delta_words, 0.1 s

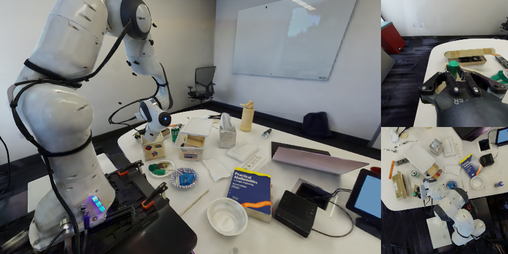R -305 465 896, -53 53 66, 78 -1 63, 29. Camera 631, -1 44 90, 100 2 0

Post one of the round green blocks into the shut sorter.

R left 1 down 7 tipaway 0 open 13
